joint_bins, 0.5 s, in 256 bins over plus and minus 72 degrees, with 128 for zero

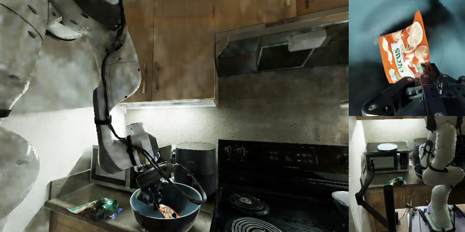R joints 1 8 -7 -149 -46 168 -11, 479 -26 98, 23 -18 -96, -75 60 -29, 8. Camera -44 -309 423, 92 37 7, 37 -93 2

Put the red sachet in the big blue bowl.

127 120 131 125 138 123 119 147
